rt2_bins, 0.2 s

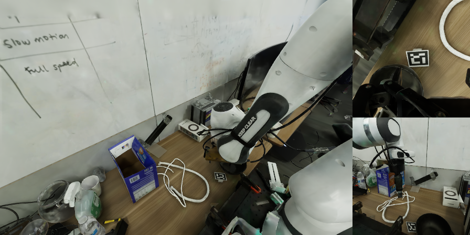R 319 -34 218, -6 -10 -99, 80 58 -11, 85. Camera 109 394 836, 63 -49 -60, -63 -77 -3

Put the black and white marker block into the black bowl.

0 128 117 99 125 127 122 0
